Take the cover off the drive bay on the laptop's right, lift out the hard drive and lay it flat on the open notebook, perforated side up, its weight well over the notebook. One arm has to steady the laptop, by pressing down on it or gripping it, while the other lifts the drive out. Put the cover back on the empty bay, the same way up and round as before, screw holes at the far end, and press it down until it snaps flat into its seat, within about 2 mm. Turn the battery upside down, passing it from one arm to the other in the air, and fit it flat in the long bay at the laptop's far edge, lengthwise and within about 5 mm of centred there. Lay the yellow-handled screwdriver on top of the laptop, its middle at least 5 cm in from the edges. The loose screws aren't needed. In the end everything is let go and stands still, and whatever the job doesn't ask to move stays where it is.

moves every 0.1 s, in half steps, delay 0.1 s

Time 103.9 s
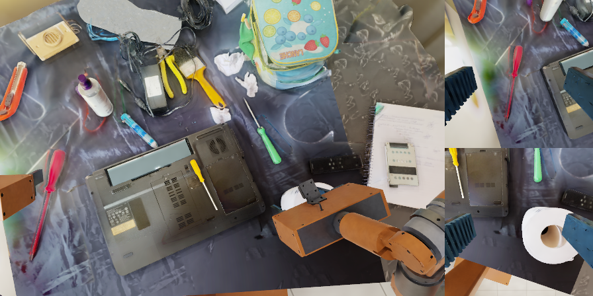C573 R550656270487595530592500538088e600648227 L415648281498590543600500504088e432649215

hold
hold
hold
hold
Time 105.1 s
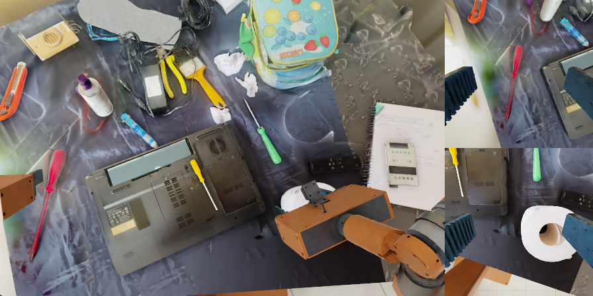C573 R551655270487594530592500538088e601648226 L415648281498590543600500504088e432649215

hold
hold
hold
hold
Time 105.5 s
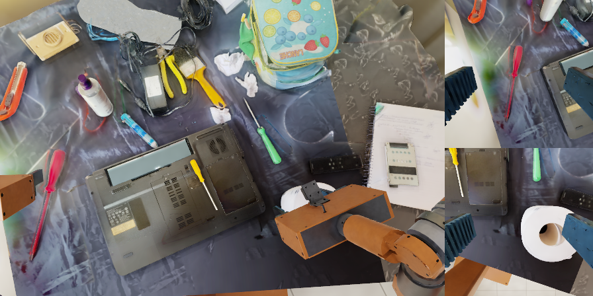C573 R551655270487594530592500538088e601648226 L415648281498590543600500504088e432649215

done
